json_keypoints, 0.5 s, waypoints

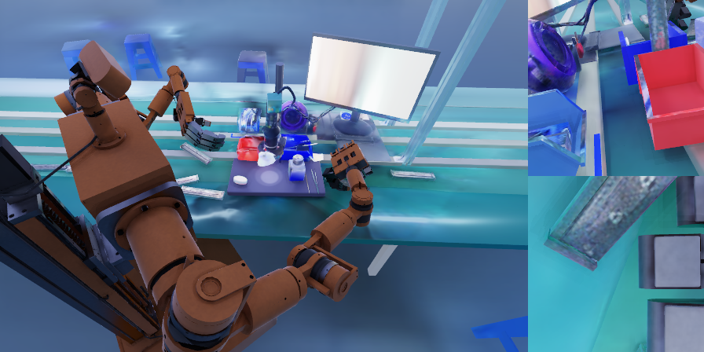R 739 -156 13, 19 -53 -82, -98 -8 -17, 26, tips -134 -52 132, -143 -101 124, -99 -111 121, -78 -137 109. L 405 428 102, 93 2 -37, 14 -94 31, 121, tips -131 38 143, -217 178 106, -191 209 105, -162 233 93. Camera 9 -557 845, 40 56 -72, 82 -58 0
{"right": {"points": [716.3, -92.2, 111.5, 761.5, -154.5, 16.6, 716.4, -158.1, 8.6], "thumb": [-133.6, -52.0, 131.9], "index": [-142.9, -101.0, 124.3], "middle": [-99.0, -111.1, 121.4], "ring": [-78.3, -137.1, 109.3]}, "left": {"points": [293.6, 425.5, 146.9, 415.0, 361.3, 124.1, 394.9, 493.7, 80.1], "thumb": [-131.5, 37.7, 143.1], "index": [-217.1, 178.4, 106.0], "middle": [-191.3, 208.6, 104.9], "ring": [-161.7, 233.1, 93.0]}}

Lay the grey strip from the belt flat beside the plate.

{"right": {"points": [709.5, -102.4, 123.5, 750.1, -166.3, 27.8, 706.2, -167.0, 20.0], "thumb": [-133.5, -52.0, 131.9], "index": [-142.9, -101.1, 124.5], "middle": [-99.2, -111.3, 121.4]}, "left": {"points": [293.6, 425.5, 146.9, 414.9, 361.3, 124.0, 394.8, 493.8, 80.1], "thumb": [-131.4, 37.5, 143.2], "index": [-217.0, 178.4, 106.1], "middle": [-190.6, 208.2, 105.6], "ring": [-161.3, 232.8, 93.5]}}
